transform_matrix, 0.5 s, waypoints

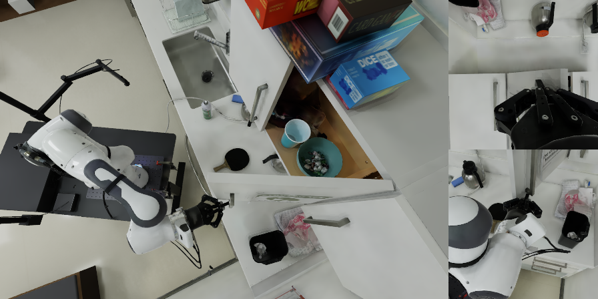R 583 -154 504, 84 42 -34, -44 90 2, 0. Camera 576 -192 1296, -2 31 -95, 100 6 0
matrix: -0.311 -0.435 0.845 0.583 -0.128 0.900 0.417 -0.154 -0.942 0.021 -0.335 0.504; gripper: 0.000

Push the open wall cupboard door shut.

matrix: -0.312 -0.404 0.860 0.581 -0.140 0.915 0.379 -0.062 -0.940 -0.002 -0.342 0.498
